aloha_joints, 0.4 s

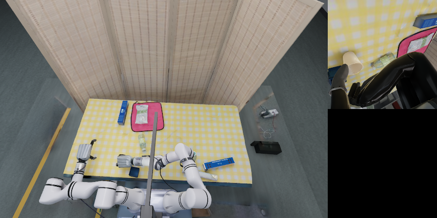R joints 93 -108 17 -77 -69 24 -63, 258 234 116, 24 7 -97, -28 96 0, 95, tips -18 73 139, -24 156 136, -30 87 92, -42 91 72, -59 88 68. L joints -2 -64 0 -90 87 90 2, 297 436 223, 46 -44 -77, 88 10 47, 104, tips 11 63 140, 21 158 138, 32 81 94, 39 80 74, 53 87 60. Camera -103 -29 1418, 54 1 -84, 6 -100 3
[-0.036, -1.118, 0.002, -1.576, 1.516, 1.566, 0.037, 1.00, 0.011, 0.063, 0.140, 0.021, 0.158, 0.138, 0.032, 0.081, 0.094, 0.039, 0.080, 0.074, 0.053, 0.087, 0.060, 1.631, -1.890, 0.294, -1.339, -1.212, 0.418, -1.107, 0.91, -0.018, 0.073, 0.139, -0.024, 0.156, 0.136, -0.030, 0.087, 0.092, -0.042, 0.091, 0.072, -0.059, 0.088, 0.068]

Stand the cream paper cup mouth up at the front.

[-0.036, -1.118, 0.002, -1.576, 1.516, 1.566, 0.037, 1.00, 0.011, 0.063, 0.140, 0.021, 0.158, 0.138, 0.032, 0.081, 0.094, 0.039, 0.080, 0.074, 0.053, 0.087, 0.060, 1.634, -1.907, 0.298, -1.309, -1.253, 0.409, -1.074, 0.89, -0.018, 0.073, 0.139, -0.024, 0.156, 0.136, -0.030, 0.087, 0.092, -0.042, 0.091, 0.072, -0.059, 0.088, 0.068]
